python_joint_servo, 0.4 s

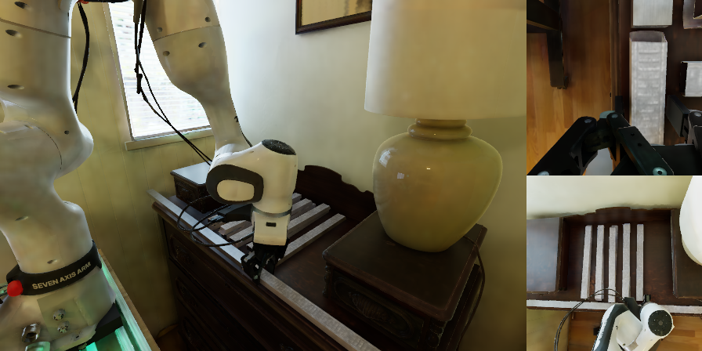R joints -42 16 12 -151 13 162 48, 357 -179 3, 0 15 -99, 100 1 0, 46. Camera 5 -563 463, 64 69 -35, 73 -68 -1
arm.servo_j([-0.725, 0.276, 0.216, -2.638, 0.228, 2.833, 0.844])
arm.gripper.move(0.046)

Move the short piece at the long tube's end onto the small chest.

arm.servo_j([-0.724, 0.281, 0.216, -2.630, 0.229, 2.830, 0.840])
